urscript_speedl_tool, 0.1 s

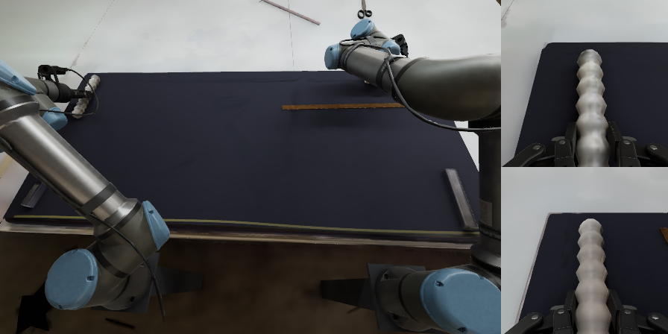R 585 680 770, 73 68 -3, -4 0 -100, 39. L -764 679 741, 3 74 67, 100 -1 -4, 39. Camera 726, -4 88 47, 100 5 0

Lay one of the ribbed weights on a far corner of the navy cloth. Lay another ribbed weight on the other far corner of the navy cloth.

speedl(in_tool([0.000, 0.000, 0.000, 0.00, 0.00, 0.00]), a=5) # right
rq_move(63) # right
speedl(in_tool([0.000, 0.000, 0.000, 0.00, 0.00, 0.00]), a=5) # left
rq_move(64) # left
